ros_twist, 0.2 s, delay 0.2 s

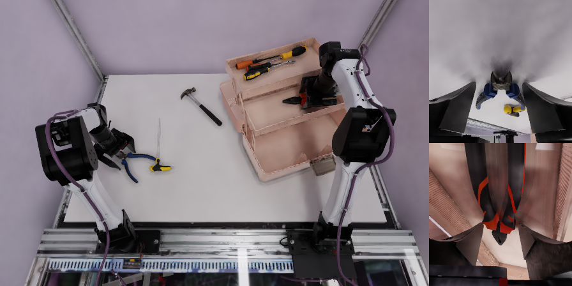R 485 -308 144, 26 -9 -96, -97 -5 -25, 64. L 306 383 13, 0 0 -100, 86 -50 0, 82. Camera -126 11 858, 51 2 -86, 1 -100 -2

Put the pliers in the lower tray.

right_twist: {linear: {x: -0.005, y: 0.002, z: 0.074}, angular: {x: 0.00, y: -0.17, z: -0.04}}
right_gripper: {position: 0.064}
left_twist: {linear: {x: 0.001, y: -0.006, z: -0.009}, angular: {x: 0.00, y: -0.01, z: 0.00}}
left_gripper: {position: 0.048}
